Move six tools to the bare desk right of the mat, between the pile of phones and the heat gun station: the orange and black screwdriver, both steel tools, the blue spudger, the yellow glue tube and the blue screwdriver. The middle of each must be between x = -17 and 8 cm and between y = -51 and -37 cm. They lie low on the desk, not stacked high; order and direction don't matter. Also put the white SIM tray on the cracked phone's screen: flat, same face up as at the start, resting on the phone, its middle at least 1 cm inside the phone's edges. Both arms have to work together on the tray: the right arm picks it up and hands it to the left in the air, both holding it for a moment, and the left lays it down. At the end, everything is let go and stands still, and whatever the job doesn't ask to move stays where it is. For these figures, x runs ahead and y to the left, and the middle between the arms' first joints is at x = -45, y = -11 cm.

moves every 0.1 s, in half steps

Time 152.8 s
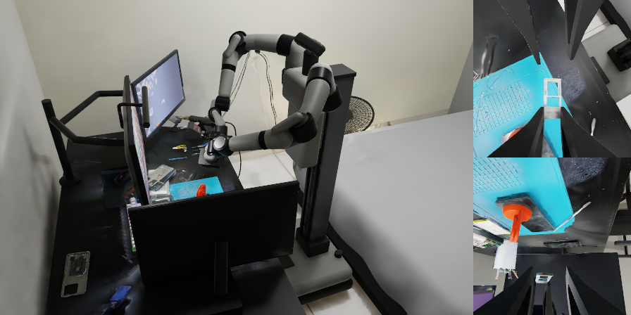C534 R482731587495571430600504497029e506634674 L479729574512580559598500481014e552652518

R498498506 L497494490
R498500506 L496496492
L496496494
L498498495
L498498495
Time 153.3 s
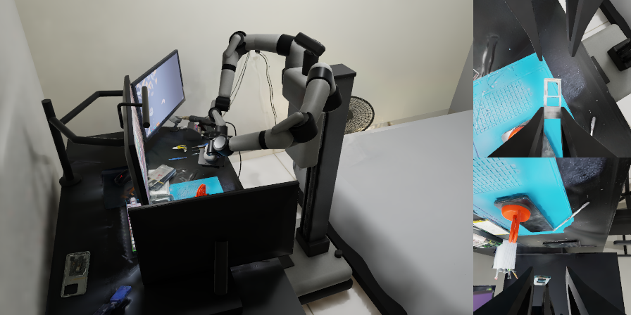C534 R483731587495571430600504497029e506634674 L479729574511580559598500481014e552652518

L498498495
L497498497
hold
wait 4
L500500500503498499500e503500499
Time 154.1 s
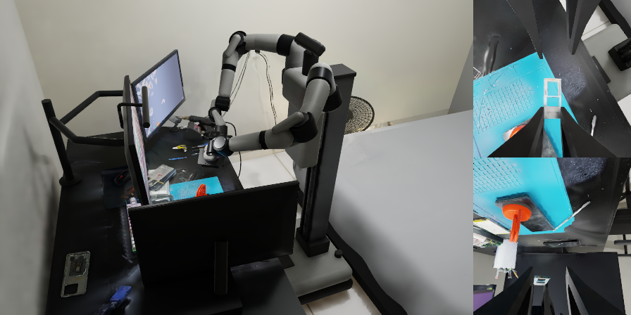C534 R482731588495571430600504497029e506634674 L478728573511580559598500481014e552652518

L496502501506490500500e505500498
L491504501512480502500e508500496
L484506498518470502500e512500496
L482512491521460501500e515502495
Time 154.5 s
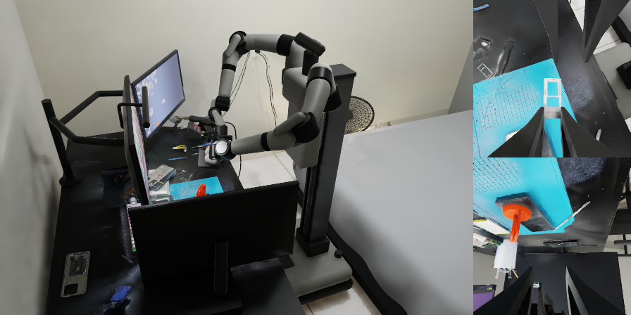C534 R482731588495571430600504497029e506634674 L476727574503574567600502493014e554652517

L471510481522450504500e517502493
L468514465523442502500e520500492
L464522445522434499500e520502492
L464528422520428498500e522502491
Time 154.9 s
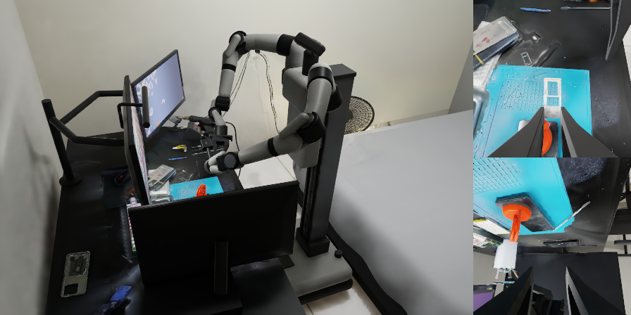C534 R482731588495571430600504497029e506634674 L467729566468560573592501540014e558651516

L471534401516422497500e524502492
L484544378511416493500e527500490
L498552360506416489500e526500492
L518558347500416487500e526500492
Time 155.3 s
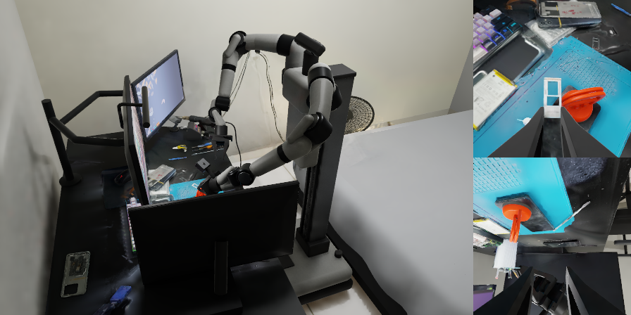C534 R482731588495571430600504497029e506634674 L464736540433558547553493585014e563651514

L540560343496416486500e526498492
L560562347493420483500e525498494
L574558354492426480500e523498495
L582552370492434480500e520498497
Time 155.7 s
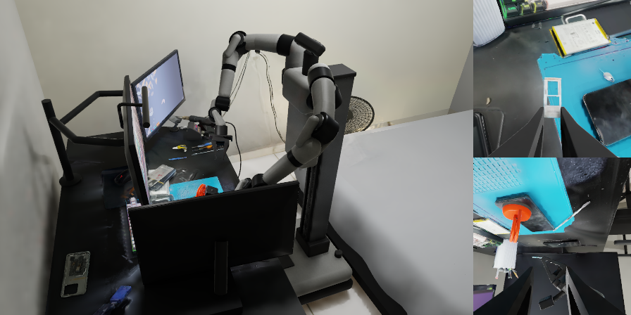C534 R482731588495571430600504497029e506634674 L475747510426567504499493600014e568650513

L588546389492444480500e518500496
L580536411491454482500e516500497
L566528438495466485500e511500498
L544522467497480490500e504502499
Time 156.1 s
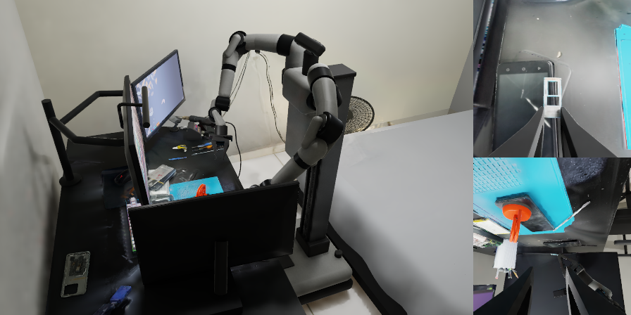C534 R482731588495571430600504497029e506634674 L487752493435573481470498595014e570650512

L524516485498492495500e502502501
L512510496
L510508501
L510510501
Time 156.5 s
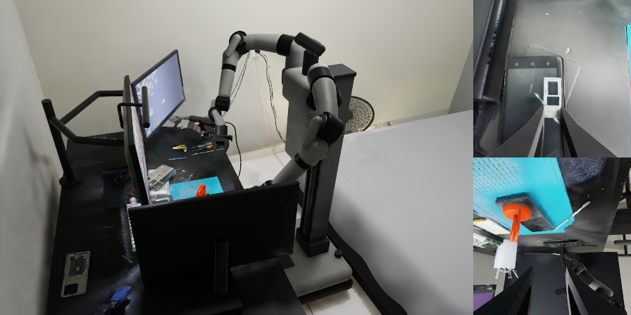C534 R482731588495571430600504497029e506634674 L489752492435573479468499595014e570650512

L510508501
L506506502
L503504503
L501504503
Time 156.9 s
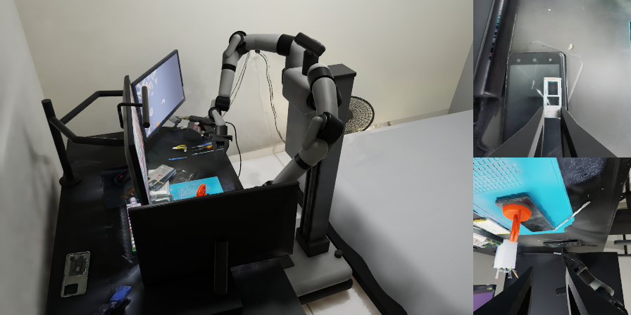C534 R482731588495571430600504497029e506634674 L490753492436574478467500595014e571650512

hold
hold
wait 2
L503520497
L505542493
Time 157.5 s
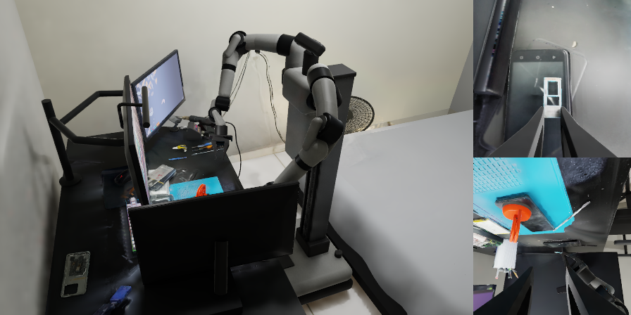C534 R482731588495571430600504497029e506634674 L491756490437574477466501594014e570651512

L504540495
L492524510
L484506509
L485500501
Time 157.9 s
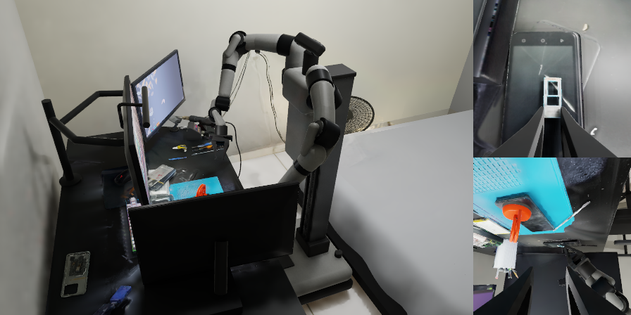C534 R482731588495571430600504497029e506634674 L493761490438575476465501594014e569655512

L489500502499504502516e487498506
L490498505499504502516e487496506
L487494506502504501509
L486492504
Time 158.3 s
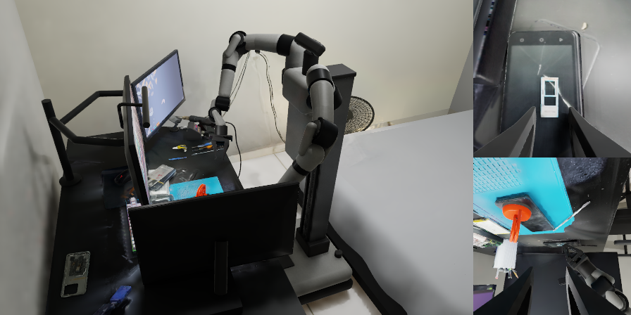C534 R482731588495571430600504497029e506634674 L492762490438575477466501594029e567655513

L491494501
L496498501
L502458507
L510420514
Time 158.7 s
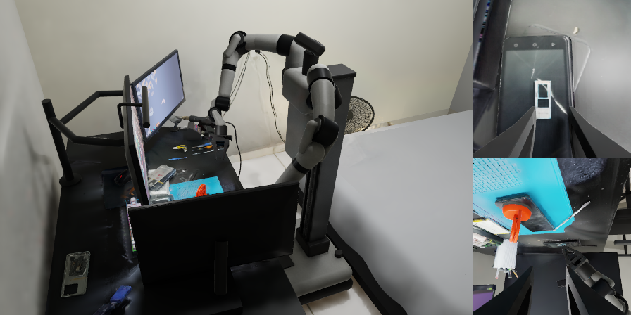C534 R482731588495571430600504497029e506634674 L491760492438575479468500595029e568653513

L504432508
L509474486496496501500
L515506495
L511508498
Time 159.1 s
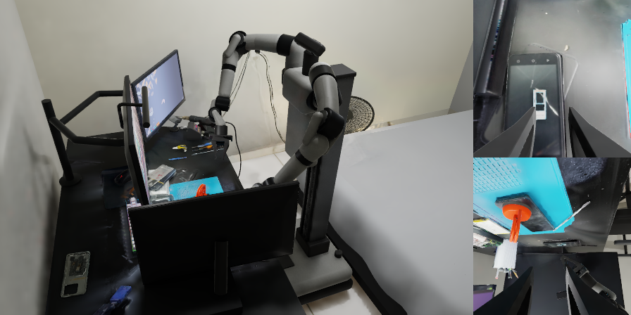C534 R482731588495571430600504497029e506634674 L490750493436574479469500595029e571647513

L510506497
L509506499
L509504499
L507502498
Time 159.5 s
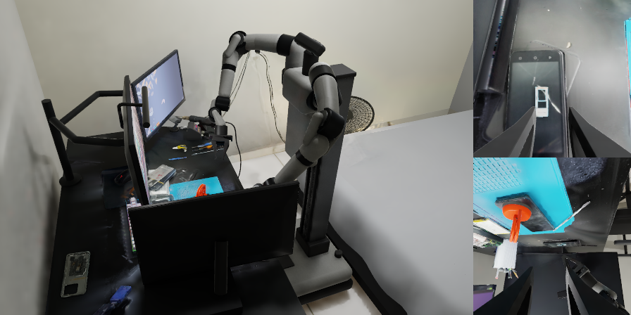C534 R482731588495571430600504497029e506634674 L491751493437574478468501595029e571647513

hold
hold
hold
hold
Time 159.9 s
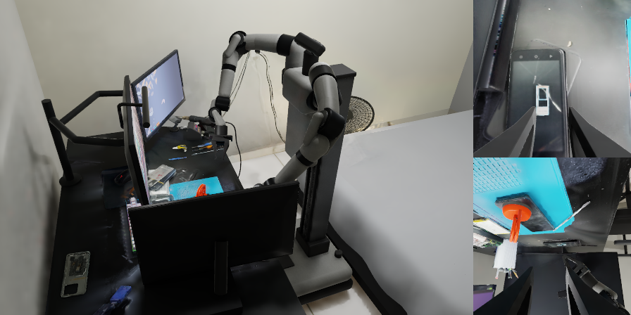C534 R482731588495571430600504497029e505634674 L492751493437574478468500595029e571647513

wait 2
R497508490502502501500e494508494
R485532463506510502500e477528475
R476566428511522500500e457560449
R495594394514528496500e446592424
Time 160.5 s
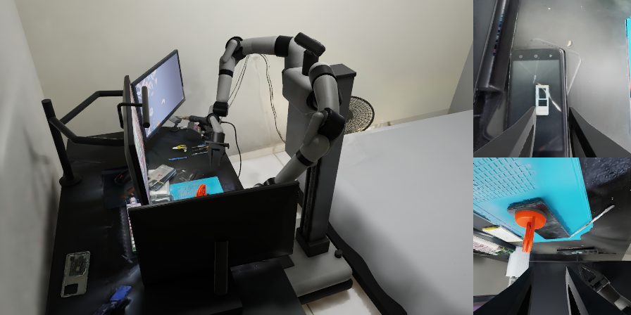C534 R477736582487573433599506489029e502638670 L492751493437574478468500595029e571647513

R520606376515530493500e451612411
R544602369517530489500e466624403
R565588375518528485500e483622405
R579568390517522483500e498608415
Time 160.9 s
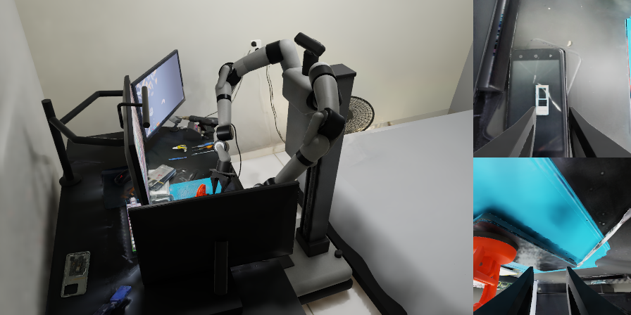C534 R482757555477583449594504465029e495662651 L492751493437574478468500595029e571647513

R578546417514516484500e507584431
R554526449508508488500e508552458
R526510480504502495500e504522482
R502506501
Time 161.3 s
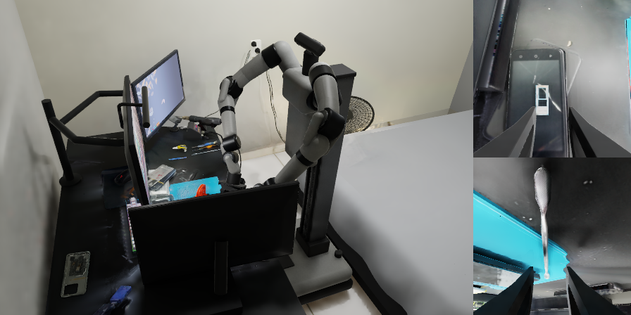C534 R491761545481586453592500461029e496672642 L492751493437574478468500595029e571647513

R499504504
R501504504
R501504503
R501502503
hold
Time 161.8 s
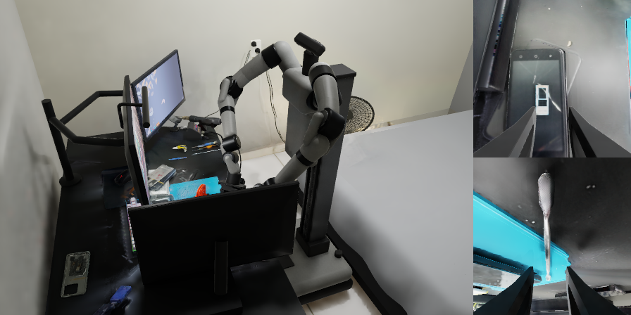C534 R491761545480587454592500461029e496673642 L492751493437574478468500595029e571647513

hold
hold
R499508504500502500493
R497518508500502500493
R496520505500500500495
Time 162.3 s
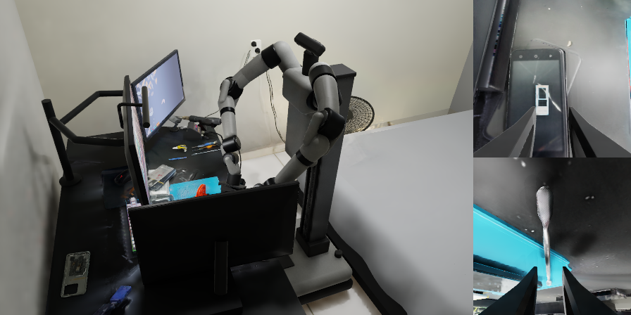C534 R491763546480587455591500460022e496674642 L492751493437574478468500595029e571647513

R497516501
R501510498
R505506498
R503506497
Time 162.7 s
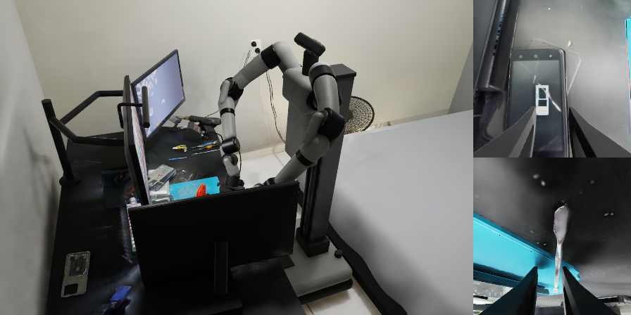C534 R490765547479587456591501459021e496674642 L492751493437574478468500595029e571647513

R503506497
R503508497
R503508497
R503508497498500499478
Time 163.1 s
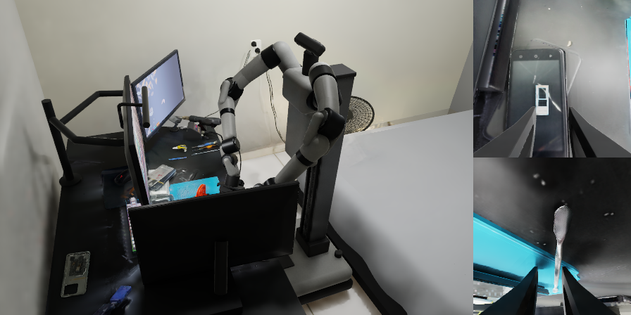C534 R490765547480587455591500460014e496675642 L492751493437574478468500595029e571647513

R503508497498500499478
R497506501499500502492
R504506506
R504506506
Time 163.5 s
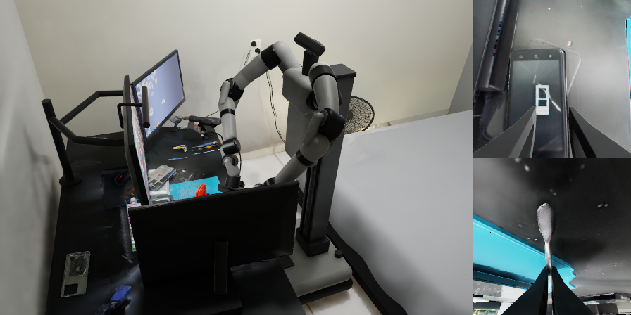C534 R490765545480586454591500460003e496675641 L492751493437574478468500595029e571647513

R504506506
R504494506
R504482506
R500472506
R496462501
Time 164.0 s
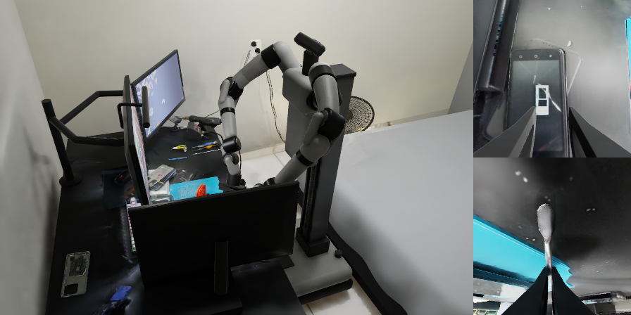C534 R492763547481587455592500460003e496674643 L492751493437574478468500595029e571647513

R495464496
R502472501
R512478508
R519480513
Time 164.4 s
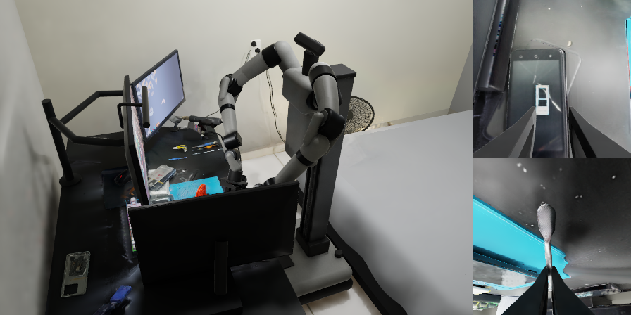C534 R493759548480587455592500460003e495671645 L492751493437574478468500595029e571647513

R520480516
R510482508
R507482505
R511482506
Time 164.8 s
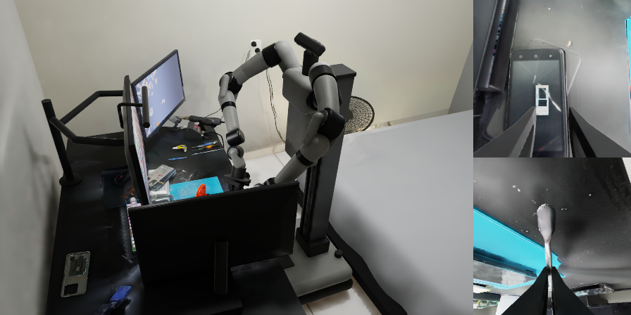C534 R496758551480587455592500460003e495670647 L492751493437574478468500595029e571647513

R516482508
R513482507
R508482507
R507484505
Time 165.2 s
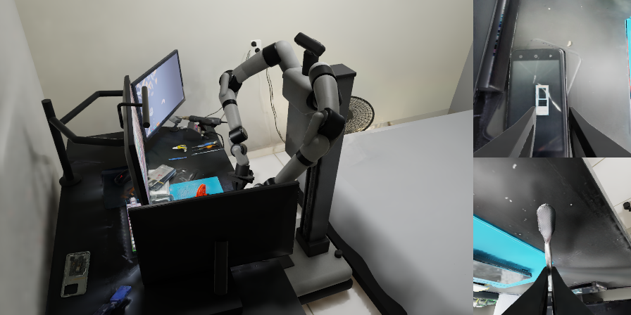C534 R500756553481587455592500460003e495669650 L492751493437574478468500595029e571647513

R506486502
R506486502
R506484502
R506484502
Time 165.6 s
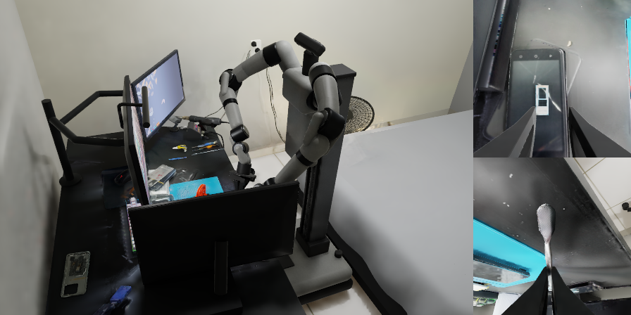C534 R502755555481587455592500460003e495668651 L492751493437574478468500595029e571647513

R504486501
R504486501
R504486501
R504486501
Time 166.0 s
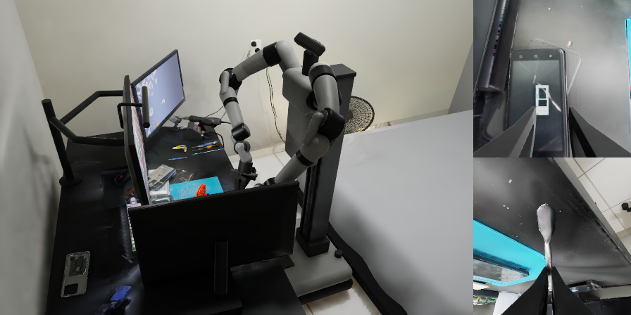C534 R503754556481587455592500460003e495668652 L492751493437574478468500595029e571647513

R506488500
R506488502
R504486501
R504486501
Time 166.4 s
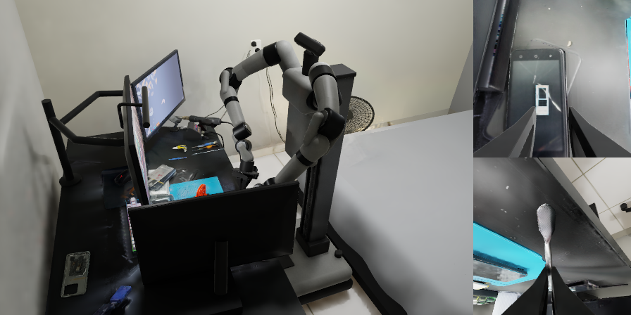C534 R505754557481587455592500460003e495667653 L492751493437574478468500595029e571647513

R504486501
R504488499
R501488498
R497488497
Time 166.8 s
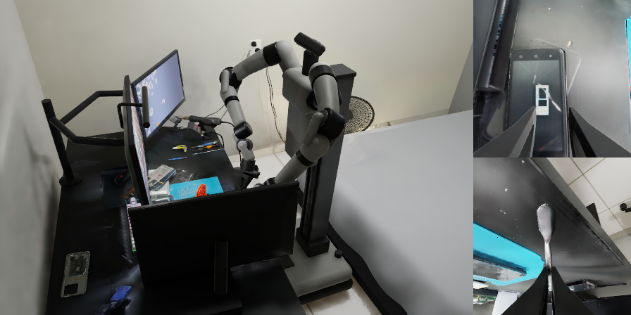C534 R506753558481587455592500460003e495667654 L492751493437574478468500595029e571647513

R497490497
R498490495
R498490495
R499492496
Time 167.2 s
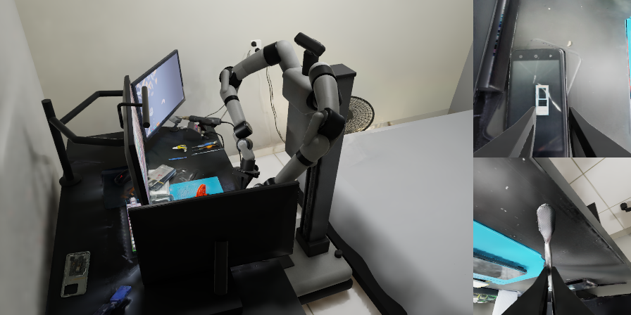C534 R506753557480587455592500460003e495666654 L492751493437574478468500595029e571647513

R499496497
hold
hold
R494500506498502499497e500498506
R476508526499508497497e503498522
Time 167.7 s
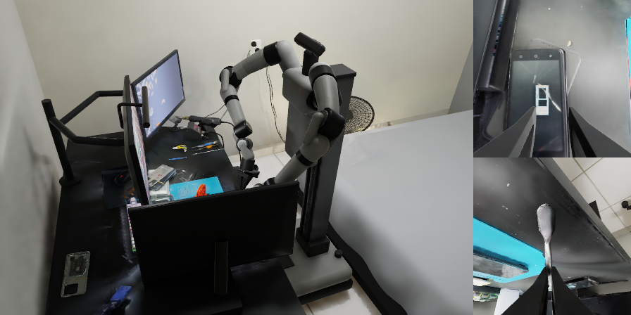C534 R504752558479587455591500458003e495666656 L492751493437574478468500595029e571647513

R455518554501516496497e506494544
R437526582503524492497e510492563
R426530608501530492497e516486580
R420532631501536492497e525482591
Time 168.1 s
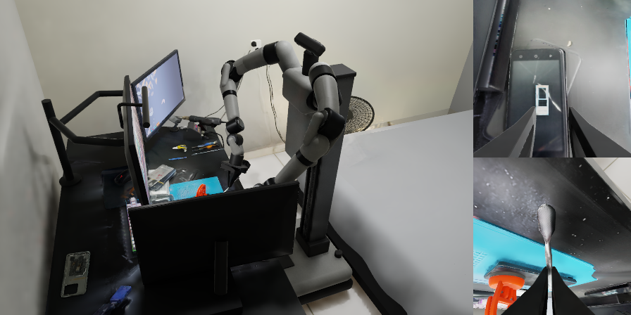C534 R492756572475588459583498445003e497664666 L492751493437574478468500595029e571647513

R418528654502540494497e534474597
R424524668502542494497e544468598
R433518678501542496497e552464594
R443510681501542498497e559460586
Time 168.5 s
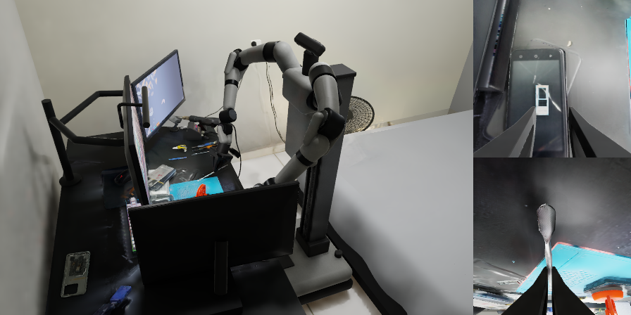C534 R474759609464588470560497420003e507656687 L492751493437574478468500595029e571647513

R455500677502540501497e562456577
R470494665501536503497e562456564
R482490646501530503497e559460550
R491488622501524503497e550464539
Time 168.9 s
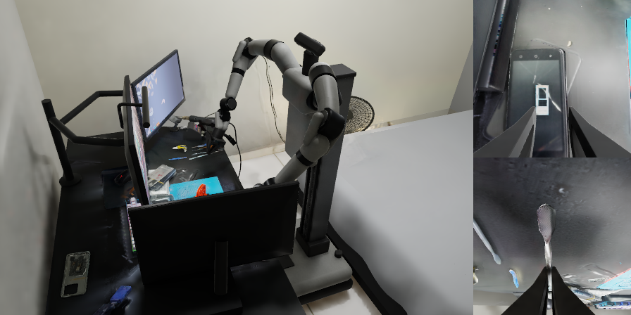C534 R466757641455587481539500408003e518648699 L492751493437574478468500595029e571647513

R498490590501518503497e539474527
R503496552499510502497e523484514
R507502517e509496505
R507504498
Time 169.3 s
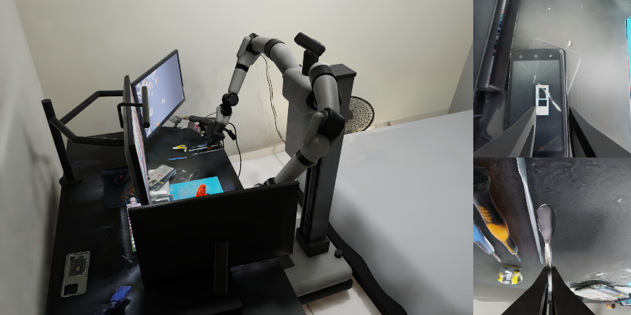C534 R465756651452587485531501405003e523644702 L492751493437574478468500595029e571647513

R504502495
R505502493
R504502495
R504502495
R503502497
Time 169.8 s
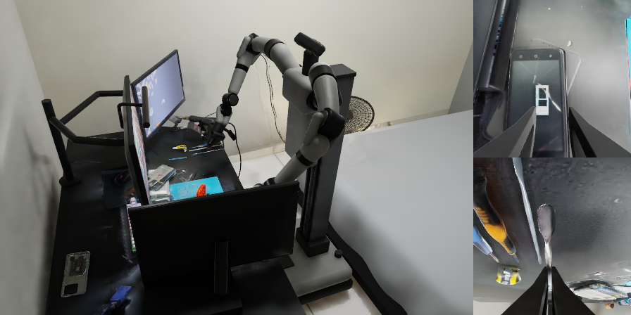C534 R466756651453587484532500405003e523644702 L492751493437574478468500595029e571647513

R503502497
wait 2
R500512500
R500524500
R499532502
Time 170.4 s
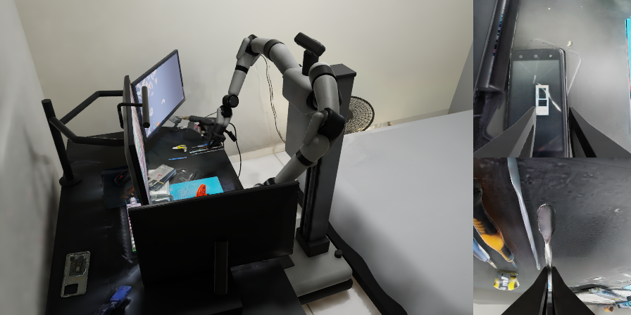C534 R466759651453587484532500405003e522646702 L492751493437574478468500595029e571647513

R500532500
R498530499
R498518499
R497512501
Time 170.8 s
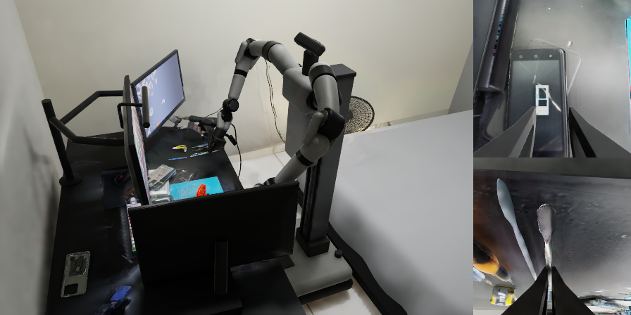C534 R467764650453587484532500405003e520650701 L492751493437574478468500595029e571647513

R496510501
R497510501
R500508500
R496502501500500500514
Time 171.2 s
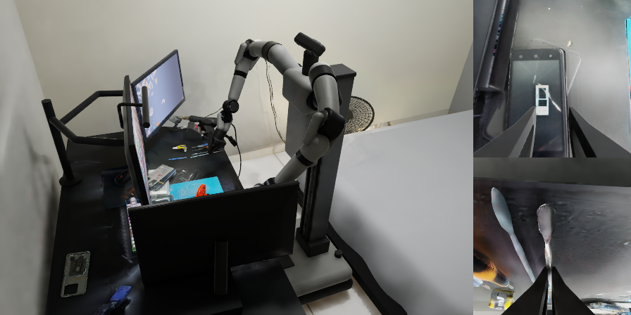C534 R467765650453587484533500405003e519651701 L492751493437574478468500595029e571647513

R496502501500500500513
R497500503500500500510
hold
hold
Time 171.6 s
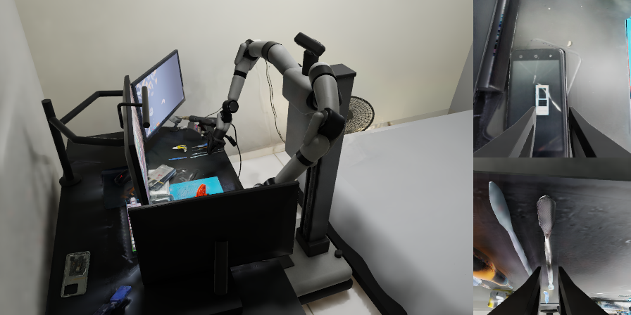C534 R466765650453587484533500405014e519651701 L492751493437574478468500595029e571647513

hold
R499492502
R500482500
R501474498500500500507
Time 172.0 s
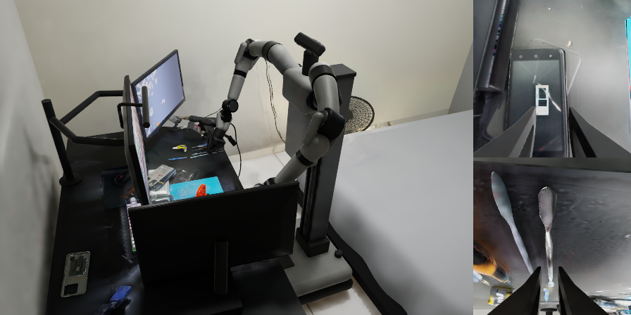C534 R466764650453587484533500406014e519650701 L492751493437574478468500595029e571647513

R502470501500500500507
R503470503
R503470503
R502468501
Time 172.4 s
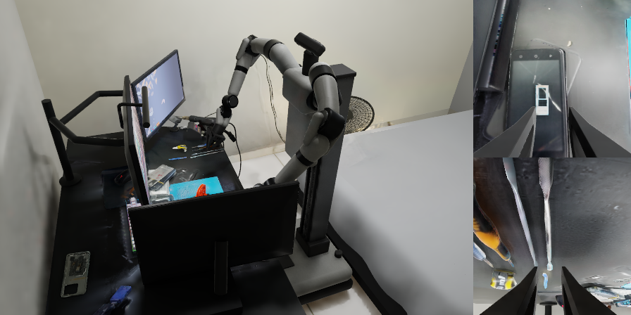C534 R466758650453586483534500406021e522646702 L492751493437574478468500595029e571647513

R503470503
R502470505
R503474503
R503486503
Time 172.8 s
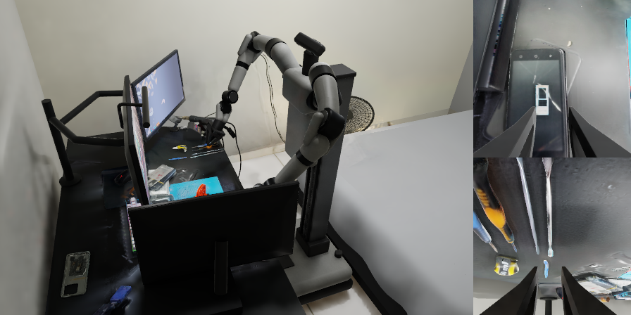C534 R465752650452586483534500406021e524642703 L492751493437574478468500595029e571647513

R506498502
R506502502
R506502502
R504500501
R504500501
hold
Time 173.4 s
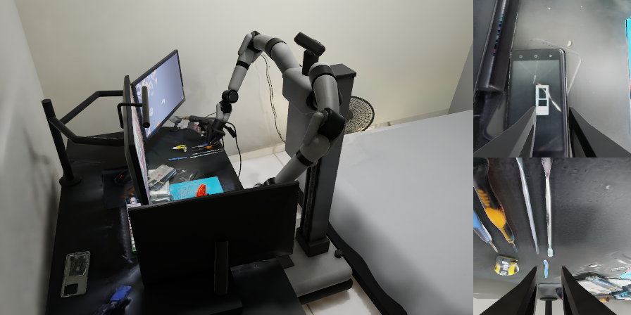C534 R466752650453587483533500406021e525642703 L492751493437574478468500595029e571647513

hold
hold
hold
hold
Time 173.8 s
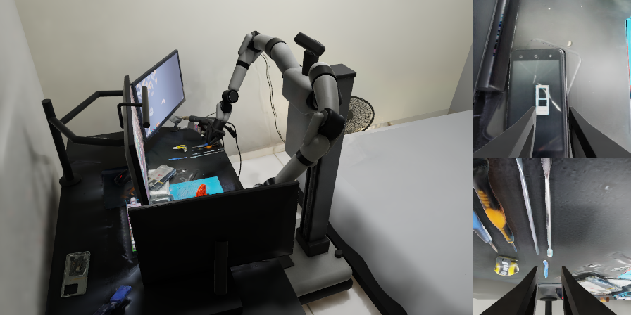C534 R466752650453587483533500406021e525642703 L492751493437574478468500595029e571647513

hold
hold
hold
hold
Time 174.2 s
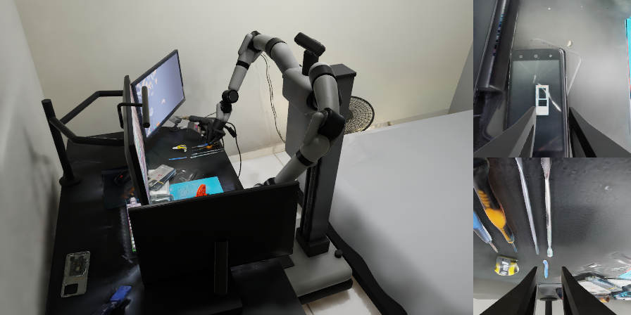C534 R466752650453587483533500406021e525642703 L492751493437574478468500595029e571647513

hold
hold
hold
hold
